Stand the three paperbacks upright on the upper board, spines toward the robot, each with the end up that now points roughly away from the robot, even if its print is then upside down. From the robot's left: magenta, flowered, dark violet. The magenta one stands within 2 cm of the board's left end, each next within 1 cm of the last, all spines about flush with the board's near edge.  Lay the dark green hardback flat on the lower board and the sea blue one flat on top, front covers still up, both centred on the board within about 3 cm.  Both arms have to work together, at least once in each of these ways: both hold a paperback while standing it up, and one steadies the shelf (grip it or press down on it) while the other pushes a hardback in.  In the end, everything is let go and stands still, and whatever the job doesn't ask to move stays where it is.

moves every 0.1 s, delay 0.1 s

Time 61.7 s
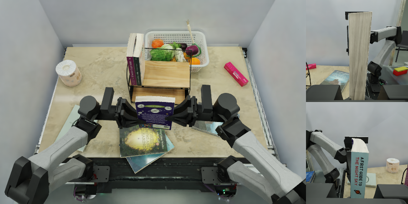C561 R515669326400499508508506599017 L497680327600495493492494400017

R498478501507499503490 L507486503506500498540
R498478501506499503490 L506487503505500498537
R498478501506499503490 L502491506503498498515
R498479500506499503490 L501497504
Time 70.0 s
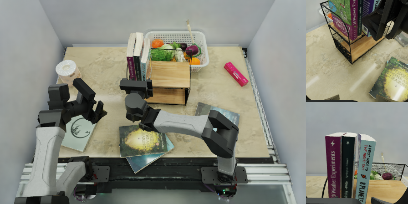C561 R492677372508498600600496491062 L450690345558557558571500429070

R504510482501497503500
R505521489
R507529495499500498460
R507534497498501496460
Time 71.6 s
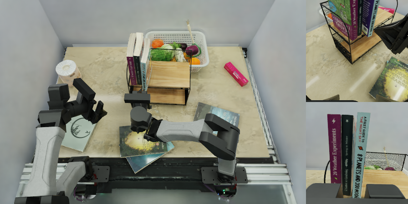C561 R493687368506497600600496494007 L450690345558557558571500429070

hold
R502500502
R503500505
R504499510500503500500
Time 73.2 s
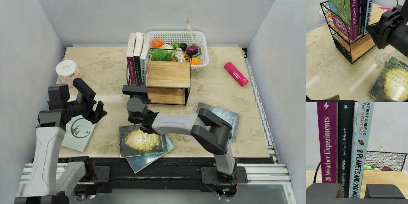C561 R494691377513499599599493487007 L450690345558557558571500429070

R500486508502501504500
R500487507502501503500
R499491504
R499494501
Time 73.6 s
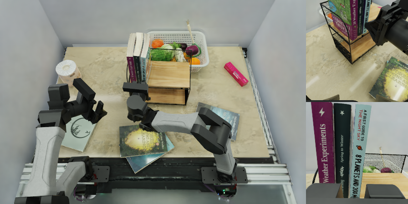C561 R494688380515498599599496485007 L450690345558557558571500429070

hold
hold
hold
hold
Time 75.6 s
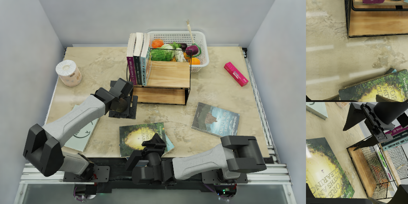C561 R506714317469532590533415542050 L479718347510593536599492493070

R500530443503478465500 L538532527510478506500
R488531444502481473500 L519521518508485504500
R481530446501483481500 L510511514506490502500
R485532460500489489500 L506500513505494500500
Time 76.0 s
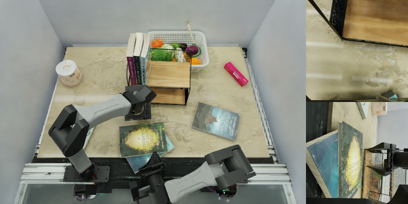C561 R503723299462539584490408538050 L487729350497592540600500508070

R493534474499493493500 L506497512505496499500
R500526488499497496500 L506498510504497499500
R503517493499498497500 L507498510504498499500
R503509494 L506498509504498499500
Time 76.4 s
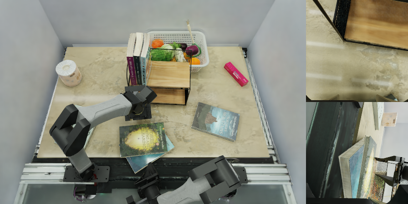C561 R501731295461541583482409536050 L487729351496591541599500510070

R503506494 L506498509503498499500
R503506495 L505498507
R503506495 L505497505
R504506495 L504497503
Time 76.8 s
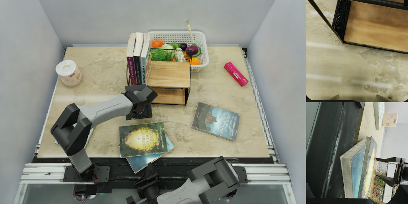C561 R501731294461541582482409537050 L488729352496590543599499512070

R504506495 L503498502
R504505496
R504505498
R504503500
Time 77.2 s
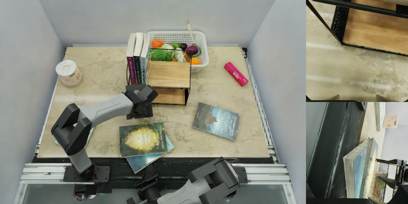C561 R501732293460541581481409537050 L488728353496590544599498512070

R504502501
R503502501
R503501501
R502501501
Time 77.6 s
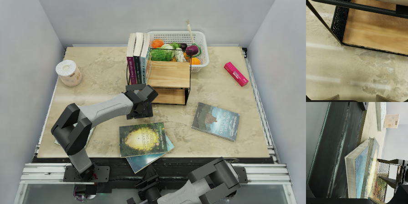C561 R502733293460542581481409538050 L488728353496590544599498512070

hold
hold
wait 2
R496499503499499501500 L501504499
R491499505499498502500 L502507499501499500500
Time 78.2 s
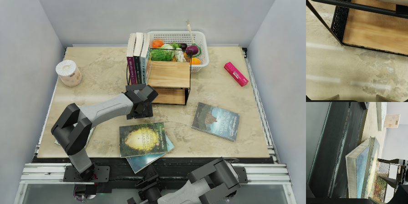C561 R502733293459542581482409538050 L489728353497590544599498512070

R489498513 L501515495500499501500
R490497519499499501500 L498523490498499503500
R494497522498501500500 L492524485496498504500
R498498522498502497500 L488523480495496505500
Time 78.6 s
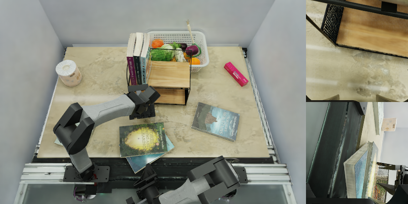C561 R499734295456540580484408536049 L492731354498589545599496512070

R500498515499501497500 L489516477497495504500
R500498509 L492511474498494503500
R500498506 L492508470498493503500
R500498506497501500500 L492504470498492502500
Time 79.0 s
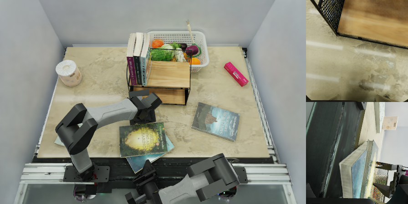C561 R498734298457540581481408535049 L492735347494590543599499515070

R500498506497502500500 L493502470498491501500
R501498506497502501500 L494502466497492500500
R500498504497501501500 L495502465497492499500
R500498502 L495503464497492499500
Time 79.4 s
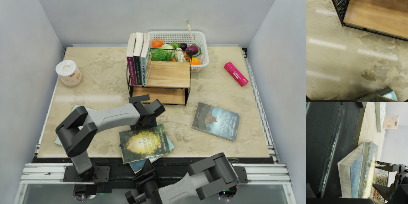C561 R499734300459542581482409537049 L492734341490589545598501521070

R499498500 L495504463496492499500
R498498500 L495504463496492499500
R499498500 L495504466496494499500
R499498499 L495505468495495499500
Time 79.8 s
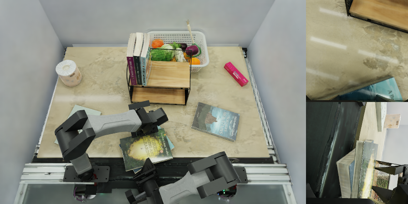C561 R499734300459542581481409538049 L493733334487588546596500527070

R499498499 L494505474495496499500
R499498500 L493505479494497499500
R499498499 L492506482494498500500
R499498499 L492506482494499500500
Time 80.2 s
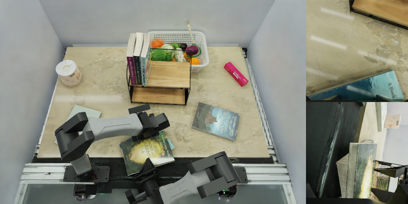C561 R499734300459543580482410538049 L494733332487588546596499529070

R499498499 L492506483493499500500
R499498500 L492506483493500500500
R499498500 L493506485494500500500
R499498500 L495505488495500500500
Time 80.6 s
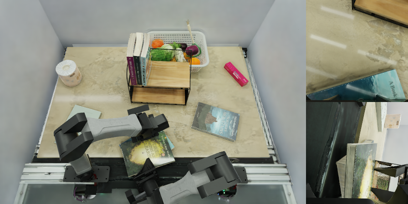C561 R499734300458543580482410539049 L493733330487589545595498530070

L497504491496501501500
L497504493496501501500
L497504493496502501500
L498504494497502501500
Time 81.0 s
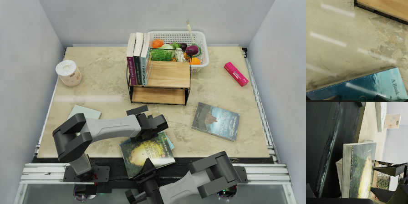C561 R499734300458543580482410539049 L493734329487589543595498531070

L498503495498502501500
L498502497
L498502497
L498501498
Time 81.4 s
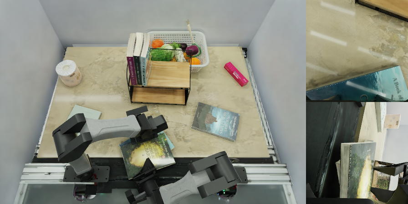C561 R499734300458543580482410539049 L493734328488590542595499531070

L499501498
L499501498
R500496500 L499501499
R501492501502500500500 L499501499
R501485501 L498501499
R501478502504500500500 L497500499499502502500
R500475502504500502491 L493494502500501503500
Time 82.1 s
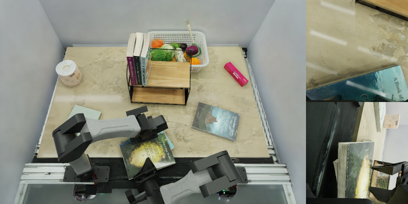C561 R499732300458543580482410539050 L492734328488590542595499531070

R498475501504500504490 L490488506500501504500
R498478501504500503487 L494478513500503500500
R499483501503501502493 L502468522501506494500
R499486501503501501487 L512465529500514482470
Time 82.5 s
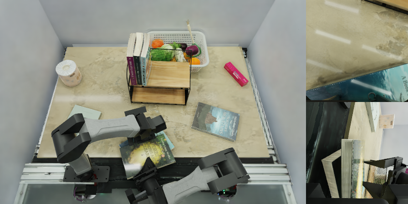C561 R499727300457541580485409539031 L489733326485591538595504530070

R497487500502501502494 L519464535500521473470
R496486500502501504474 L513468540504528470484
R495487500501501504481 L498479536507534474505
R496489500500501503488 L489483538515538478500
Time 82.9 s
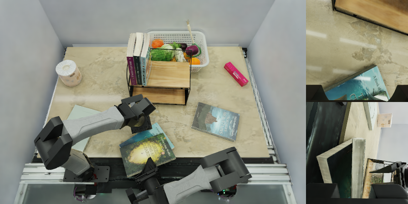C561 R500724301457539581485408537011 L495724336521591536595473514041

R496493499500500501490 L486482541522539479500
R498485500501500500490 L482479544531537483500
R499478500501500498490 L478478546537535486500
R498462500 L472478545542531491500
